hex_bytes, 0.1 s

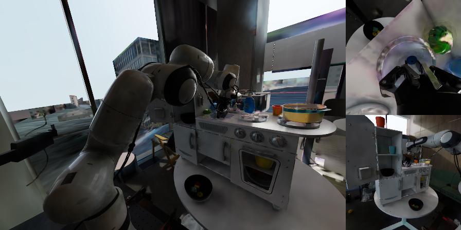R 293 256 776, -13 96 24, 4 -23 97, 35. Camera 681, -3 24 97, 99 11 0

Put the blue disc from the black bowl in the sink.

7FD7FC804800800800FFE
